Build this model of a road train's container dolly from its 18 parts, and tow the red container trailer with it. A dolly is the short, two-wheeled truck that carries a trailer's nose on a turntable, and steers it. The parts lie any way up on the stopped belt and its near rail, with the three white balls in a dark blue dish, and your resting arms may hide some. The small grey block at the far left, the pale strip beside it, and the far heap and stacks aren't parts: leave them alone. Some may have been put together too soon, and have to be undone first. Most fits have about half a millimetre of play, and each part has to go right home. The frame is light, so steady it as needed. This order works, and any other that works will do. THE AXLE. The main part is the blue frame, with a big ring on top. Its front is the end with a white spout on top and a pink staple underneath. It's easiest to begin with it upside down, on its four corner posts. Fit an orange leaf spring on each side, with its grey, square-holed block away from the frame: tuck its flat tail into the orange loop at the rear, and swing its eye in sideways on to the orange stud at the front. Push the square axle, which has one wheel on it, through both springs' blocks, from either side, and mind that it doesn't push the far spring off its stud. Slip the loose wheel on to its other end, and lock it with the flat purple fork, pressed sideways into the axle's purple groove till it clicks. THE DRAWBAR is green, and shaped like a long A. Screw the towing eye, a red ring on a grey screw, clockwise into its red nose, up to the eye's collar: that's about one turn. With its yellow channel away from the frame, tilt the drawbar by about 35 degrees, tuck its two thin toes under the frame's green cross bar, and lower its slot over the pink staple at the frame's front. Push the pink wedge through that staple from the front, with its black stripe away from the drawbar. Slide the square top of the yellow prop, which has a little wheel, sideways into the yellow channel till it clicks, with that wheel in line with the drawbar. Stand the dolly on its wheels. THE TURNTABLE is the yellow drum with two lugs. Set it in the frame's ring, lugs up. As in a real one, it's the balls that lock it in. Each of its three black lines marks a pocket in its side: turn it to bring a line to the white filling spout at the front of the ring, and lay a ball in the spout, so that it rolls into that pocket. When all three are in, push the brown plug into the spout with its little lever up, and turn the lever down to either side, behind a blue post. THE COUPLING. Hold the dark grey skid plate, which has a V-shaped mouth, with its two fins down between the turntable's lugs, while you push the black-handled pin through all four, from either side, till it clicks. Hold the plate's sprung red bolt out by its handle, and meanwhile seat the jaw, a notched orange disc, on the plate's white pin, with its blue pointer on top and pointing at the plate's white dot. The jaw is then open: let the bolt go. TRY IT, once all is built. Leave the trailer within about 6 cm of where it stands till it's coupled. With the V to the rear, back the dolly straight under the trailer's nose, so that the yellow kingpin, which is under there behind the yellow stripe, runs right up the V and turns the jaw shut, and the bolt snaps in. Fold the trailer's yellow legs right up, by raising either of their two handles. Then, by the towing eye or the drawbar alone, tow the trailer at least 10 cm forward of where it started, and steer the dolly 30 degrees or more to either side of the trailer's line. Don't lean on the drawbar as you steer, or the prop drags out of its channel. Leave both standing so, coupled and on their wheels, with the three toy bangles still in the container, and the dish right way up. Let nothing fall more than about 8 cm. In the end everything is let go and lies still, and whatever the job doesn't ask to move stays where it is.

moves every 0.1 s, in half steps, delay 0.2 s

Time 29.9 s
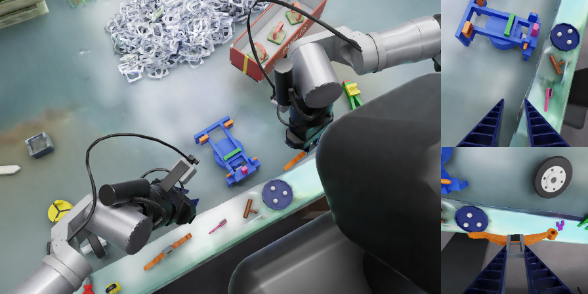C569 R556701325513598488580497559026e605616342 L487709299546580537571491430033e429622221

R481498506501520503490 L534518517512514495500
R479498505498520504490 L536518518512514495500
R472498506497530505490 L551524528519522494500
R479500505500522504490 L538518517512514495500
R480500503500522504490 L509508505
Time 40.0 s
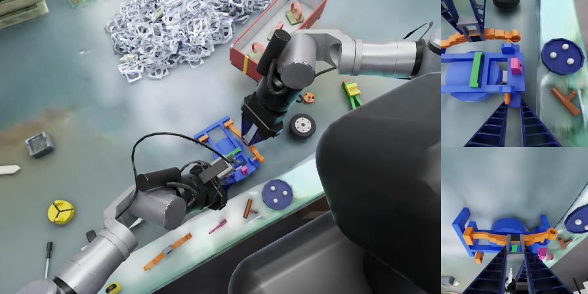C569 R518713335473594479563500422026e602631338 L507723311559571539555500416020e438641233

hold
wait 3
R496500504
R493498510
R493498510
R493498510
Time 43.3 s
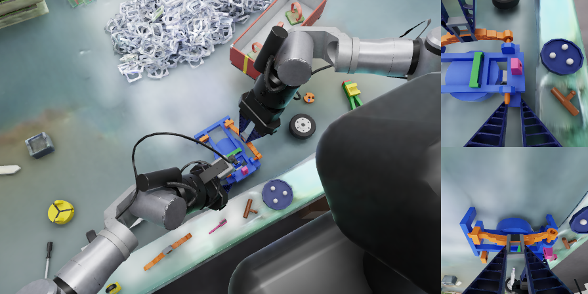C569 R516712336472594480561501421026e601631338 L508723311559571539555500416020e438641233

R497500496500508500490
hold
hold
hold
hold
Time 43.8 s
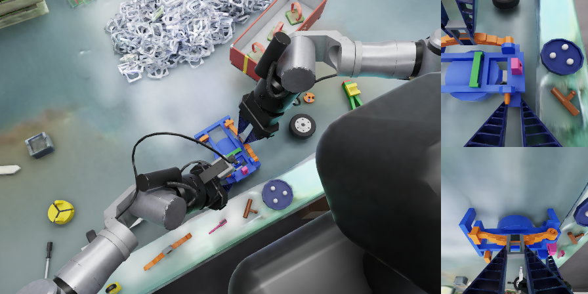C569 R515712335470594482554501416026e602631338 L508723311559571539554500416020e438641233

hold
L500500500500500500518
L500500500500500500518
L500498500500500500515
hold
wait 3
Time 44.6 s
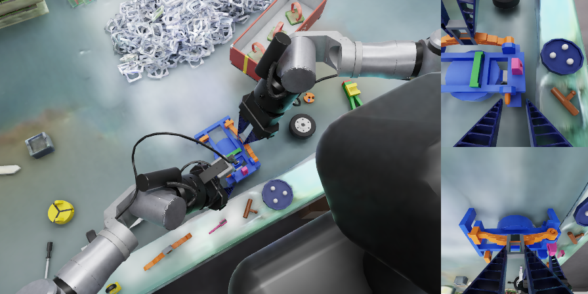C569 R515712335470594482554501416026e602631338 L508723311559571538555500416037e437639232

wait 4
L484482492
L469466482
L463458479
L469458477
L463474463489490504500
L456492449478478507500
L458498441476476508500
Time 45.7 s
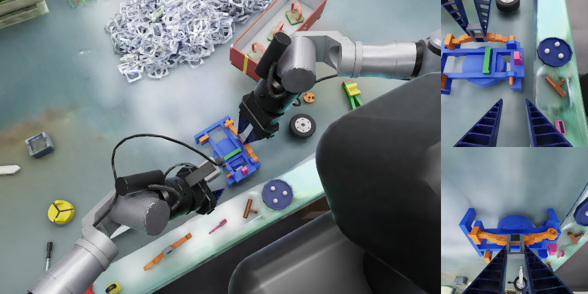C569 R515712335470594482554501416026e602631338 L498714305557573539558498418037e433631226

L458498441476476508500
L457498443477476511500
L456498444478474512500
L458498445480474512500e498478463
L456498444480474512500e499480466
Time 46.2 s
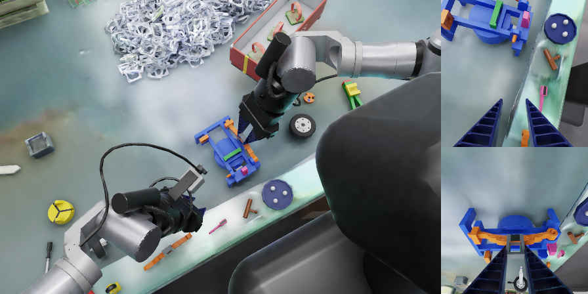C569 R515712335470594482554501416026e602631338 L485714291541585533576488437037e429622219

L458496445481472511500
L456496446483470512500
L458498445485470512500
L458498445484472514500
L462498447485474512500
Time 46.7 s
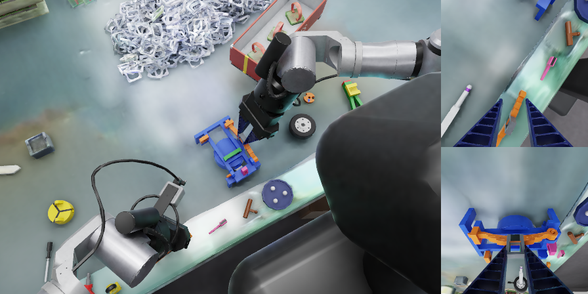C569 R515712335470594482554501416026e602631338 L473713277522594527592490462037e429615211

L468498457489478508500
L473498464492482507500
L485500481496490504500
L490500484496492503500
L487500482496490504500
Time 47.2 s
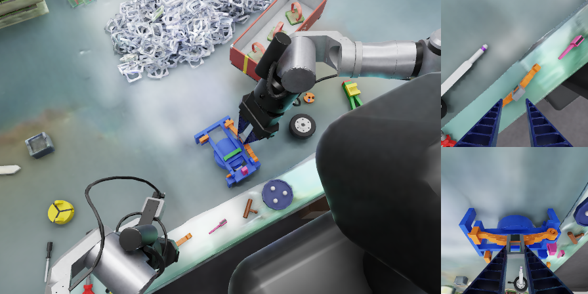C569 R515712335470594482554501416026e602631338 L465713267509597521598495480037e429610207

L486500479496490504500
L490500484498492504500
L491500487498494504500
L493500487496494503500
L492500489497494501500
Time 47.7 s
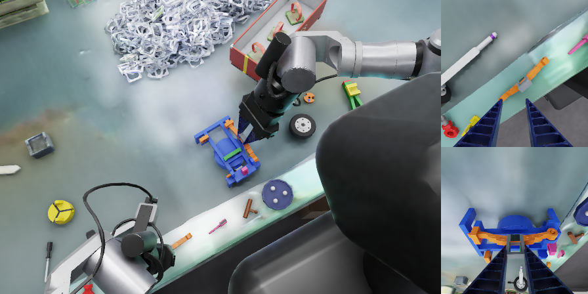C569 R515712335470594482554501416026e602631338 L462712263504598519599498488037e429608206

L494500490499494502500
L495502488
L499502493
hold
hold
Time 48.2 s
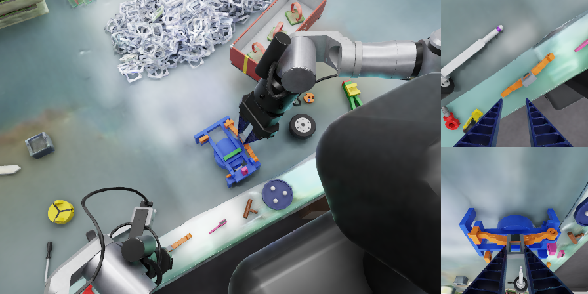C569 R515712335470594482554501416026e602631338 L460712261502598518600500492037e429607205

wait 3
L503510499495494493505
L504518497493490487505
L498516504495490488500
L497510501496494494500
L496502504496458494500
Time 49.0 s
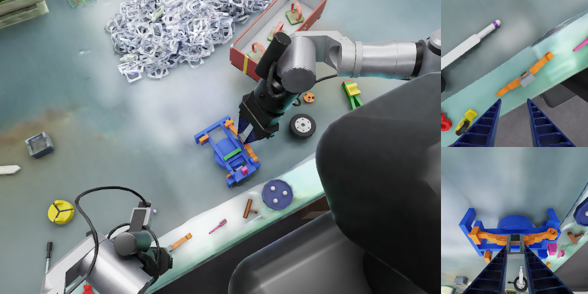C569 R515712335470594482554501416026e602631338 L461715260508599514600492497042e429608205

L498500504493418487500
L499500502492406485500
L497500501491408487500
L496500500491408487500
L496500500493408487500
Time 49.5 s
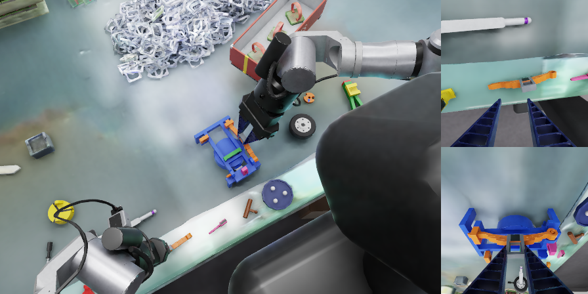C569 R515712335470594482554501416026e602631338 L461715261509599514579484559042e430609204

L496500498490408488500e506508479
L498500499490408488500e508512479
L499500502493406487500
L499500502493408487500
L502500501494410486500
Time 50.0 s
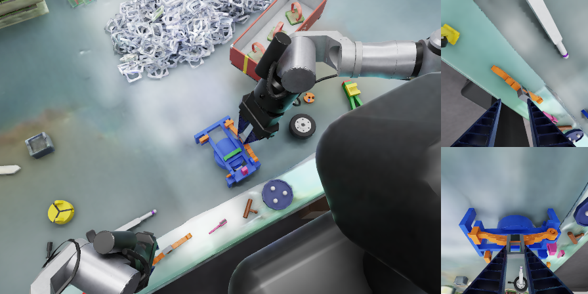C569 R515712335470594482554501416026e602631338 L461715261508599514501486599042e431610201

L502500501494410486500
L503504499493446487500
L504508500494484490500e505520494
L499512502496492491500e504522497
L497512501496492491500
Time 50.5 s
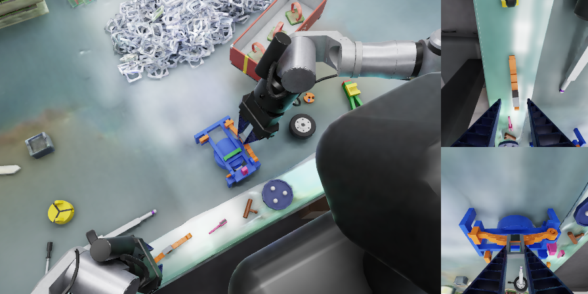C569 R515712335470594482554501416026e602631338 L462716261512598513445496583042e432611198

L497510501496494494500
L496504503
hold
hold
hold
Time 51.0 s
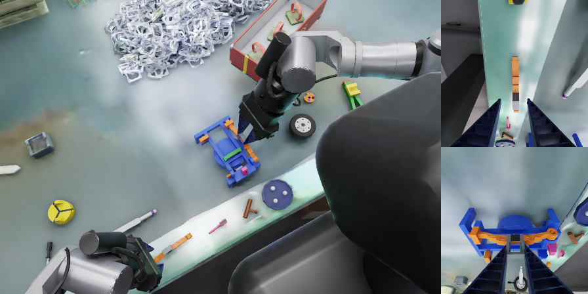C569 R515712335470594482554501416026e602631338 L462718261516598511442500581042e432615198

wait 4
L503518504
L504532506
L504530504
L503524504
L503520504
L503518504502500501500
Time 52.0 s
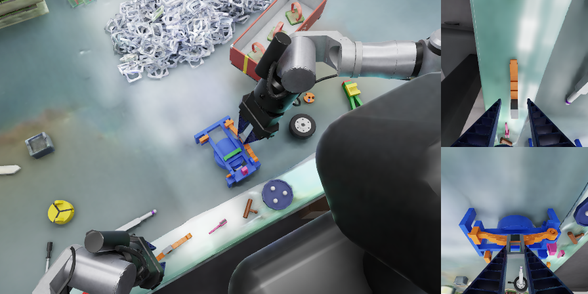C569 R515712335470594482554501416026e602631338 L462724262516598511442500581042e433620199

L501514503
L503514499
L503514499
L503514499
L502514501
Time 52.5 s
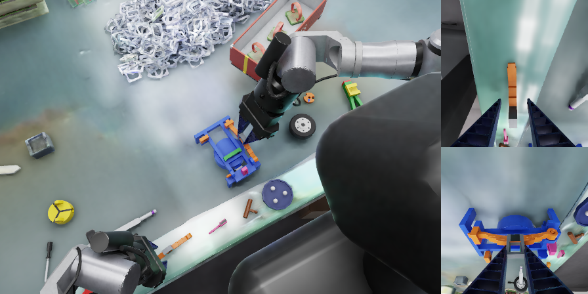C569 R515712335470594482554501416026e602631338 L463727263516598512442500581042e434624199

L502508501
hold
hold
hold
hold
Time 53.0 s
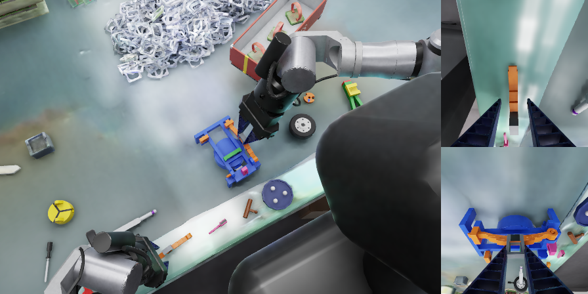C569 R515712335470594482554501416026e602631338 L463729263515598512441500581042e434625199

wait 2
L500500500500500500460
L500500500500500500460
L500500500500500500473
L500500500500500500490
L500500500500500500489
L500500500500500500489
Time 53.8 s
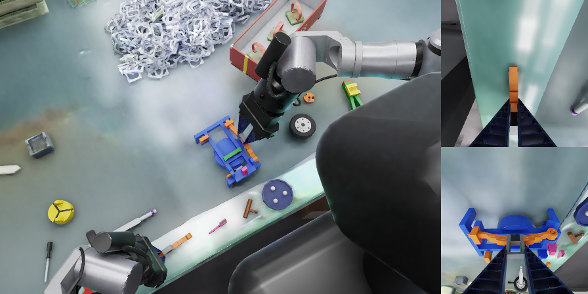C569 R515712335470594482554501416026e602631338 L463729263515598512441500581012e434625200

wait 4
L503470504500502500490
L505438507500506500490
L514444530503520504490
L522468545502534505490
L529482553502538505490
L525488553502536505490
L523492552500538504490
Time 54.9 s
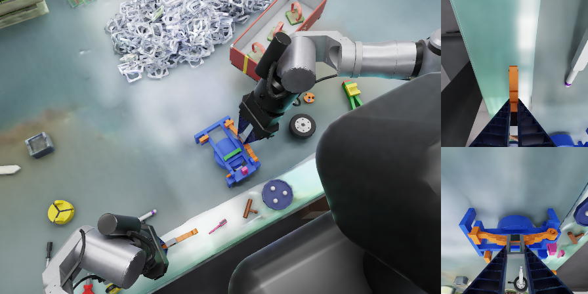C569 R515712335470594482554501416026e602631338 L467719270515599509460498591012e432625206

L523492552500538504490
L526490551500536504490
L525490548500536504490
L524490550499538502490e516530566
L524492550499538502490e519528568
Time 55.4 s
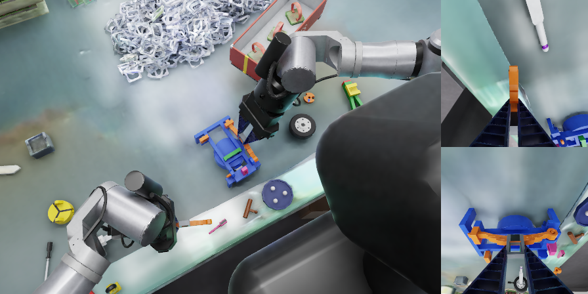C569 R515712335470594482554501416026e602631338 L474717282513599504494497600012e434634223

L525490553499536502490
L524490550498536504490
L524490550499536502490
L525492548497536501490
L523492548497536501490
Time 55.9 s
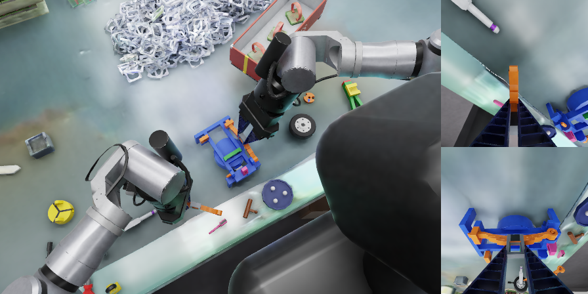C569 R515712335470594482554501416026e602631338 L481714295511599499529498596012e439638241

L524492550499536502490
L522492549497536501490
L525490548497536501490
L522490549497536501490
L523492548496536498490
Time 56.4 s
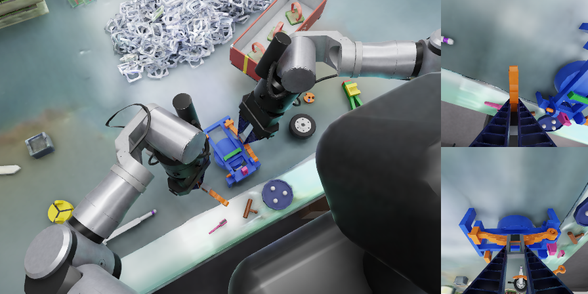C569 R515712335470594482554501416026e602631338 L488712307509599493561500580012e447637259

L522492549496534498490
L522492549496536498490e545470561
L522496545498534499490e546470555
L513500540500526500490
L512502529498520499490
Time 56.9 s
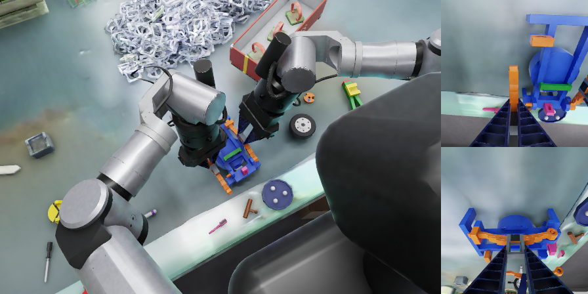C569 R515712335470594482554501416026e602631338 L495710320507599488584500554012e458633273

L504512518498510499490
L501518507
L497518501
L500516500
L500516500
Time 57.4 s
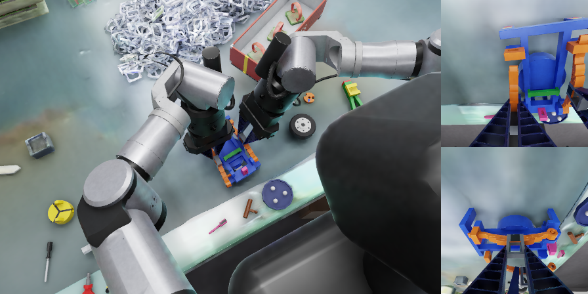C569 R515712335470594482554501416026e602631338 L496713324507599487589500545012e465632278

L500516500
L498516499
L499514497e503496504
L499510497e500492504
L495502502
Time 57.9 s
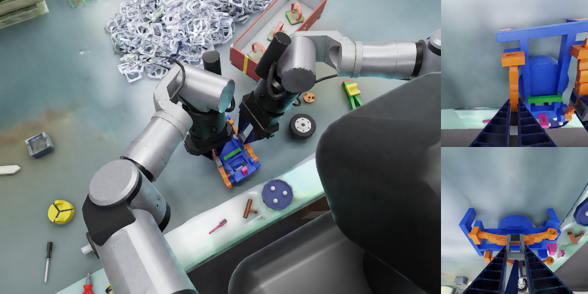C569 R515712335470594482554501416026e602631338 L497716324507599486589500545012e466632278

L495500502
L496500503
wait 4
L496500504
L494500508
L496500512
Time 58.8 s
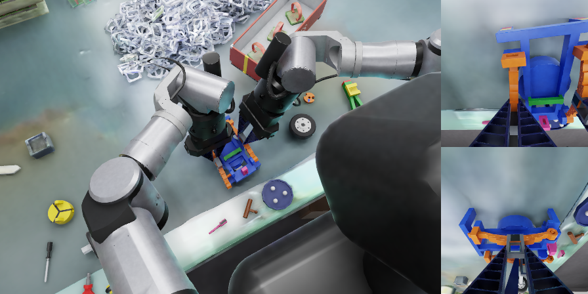C569 R515712335470594482554501416026e602631338 L496717324507599487589500546012e466631279

L496500512
L496498512502500501490
L496500512
L494500512
L495500511
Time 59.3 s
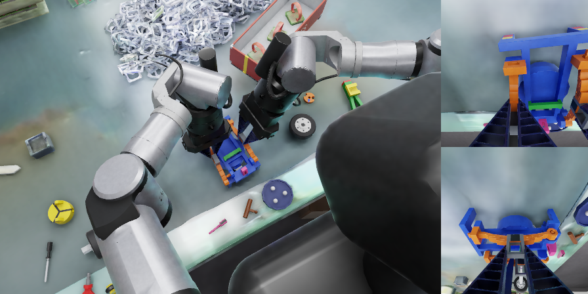C569 R515712335470594482554501416026e602631338 L495717327506599487589500545012e468631280

L495498511
L496498507
L501500503
hold
hold
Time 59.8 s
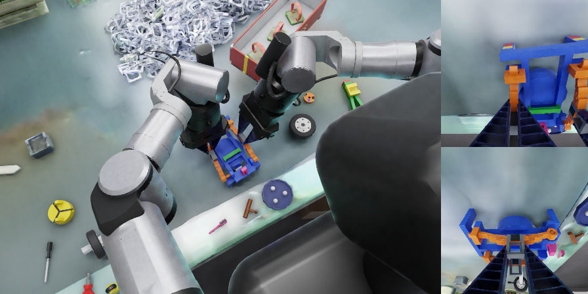C569 R515712335470594482554501416026e602631338 L493717329506599487589500545012e469630281

hold
hold
L506500501500488500490
L510498503500474500490
L506500501501484498490
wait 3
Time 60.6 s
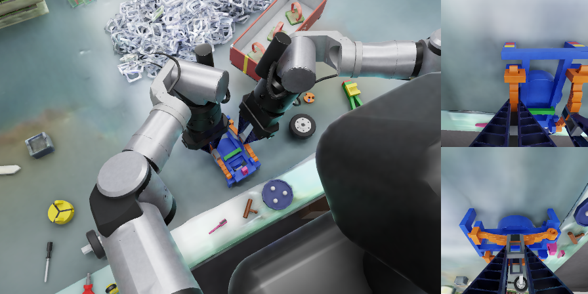C569 R515712336470594482554501416026e602631338 L495716329508599488583500555012e469631281

hold
hold
L500500500500500500518
L500500500500500500518
L500500500500500500514
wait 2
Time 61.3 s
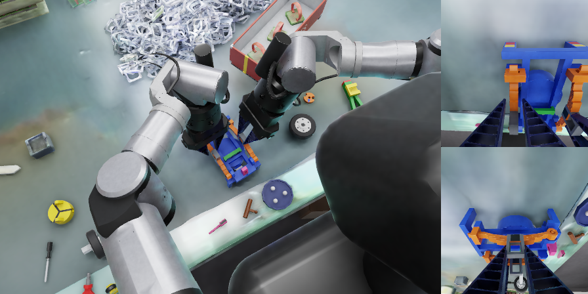C569 R515712336470594482554501416026e602631338 L495716329508599488584500555029e468630281

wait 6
L498476504
L496450507
L496436512
L496438512
L478464486504504502500
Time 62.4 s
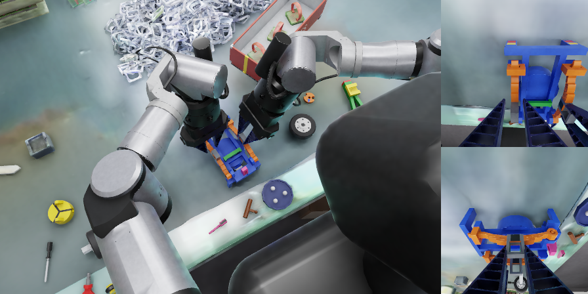C569 R515712336470594482554501416026e602631338 L494709330508599488583500555029e465628279

L459488461508510502500
L450504443511514501500
L470504462508510502500
L472504463506510501500
L462502456511512501500
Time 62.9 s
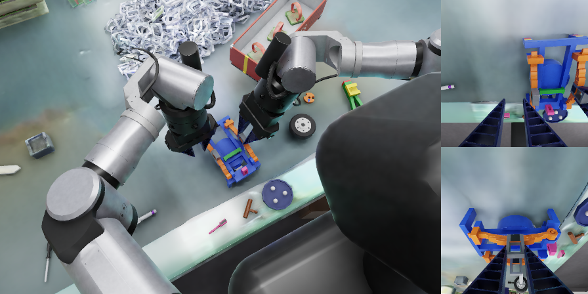C569 R515712336470594482554501416026e602631338 L485704322506600494587498549029e452626271

L449504445510512503500
L472502461506510501500
L472502463508508502500
L459502457511512501500
L451504446510514503500
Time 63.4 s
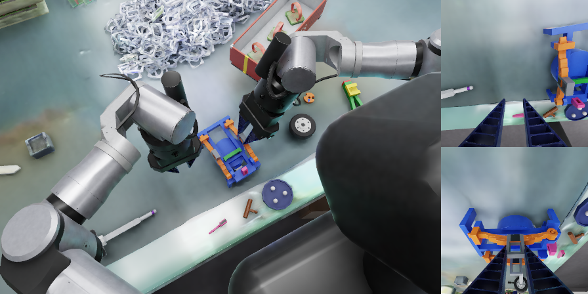C569 R515712336470594482554501416026e602631338 L476705312505600501591495541029e440625258

L469502464506508501500
L472502463506508501500
L460500455510510503500
L452504444511512505500
L472502463508508502500
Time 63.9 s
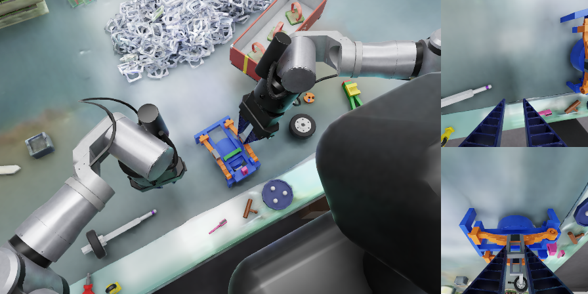C569 R515712336470594482554501416026e602631338 L465705301503600509595494532029e432621242

L470502462506508501500
L459500457509512505500
L449504445508512506500
L472502463506508501500e496484446
L468502461505508503500e499480444
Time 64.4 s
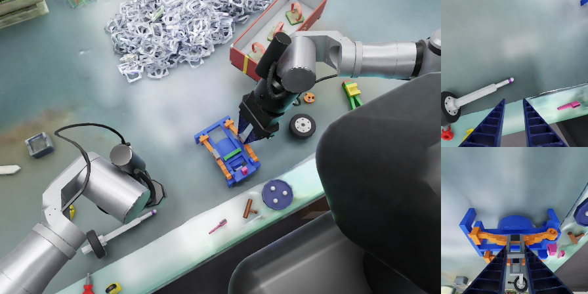C569 R515712336470594482554501416026e602631338 L454706290501599517598495521029e428614225

L460502455509510505500
L453504447509510505500
L468504461507508504500
L472504468504506504500
L477502470504506502500
